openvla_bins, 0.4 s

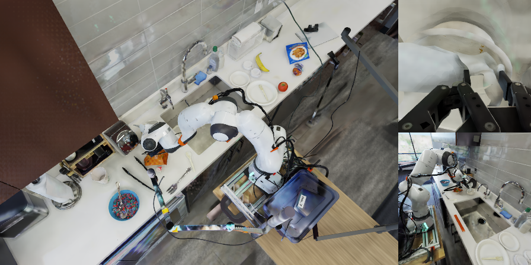R -324 13 1641, -20 -14 97, -79 61 -8, 39. Camera 1713, 0 -46 -89

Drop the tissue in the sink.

137 128 126 130 115 83 12
